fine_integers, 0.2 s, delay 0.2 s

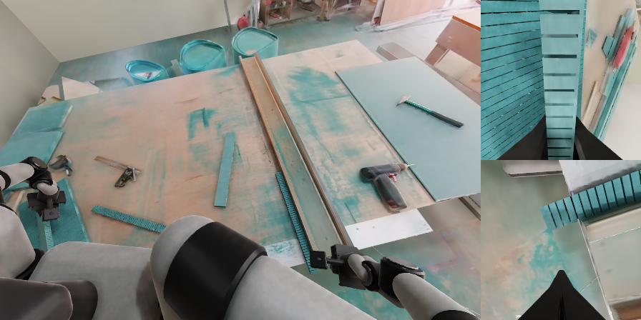R 77 -453 49, -5 15 -99, 100 -6 -6, 0. L 178 660 63, -53 54 -65, -45 47 76, 16. Camera 41 -221 733, 53 12 -84, 8 -99 -9
7702,-45330,4865,-21838,-20460,-1029,0,17821,66043,6288,9659,-24081,-11046,1594

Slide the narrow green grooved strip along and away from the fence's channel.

7635,-45314,4775,-21806,-20493,-1039,0,17501,66602,5927,9653,-24037,-11117,172
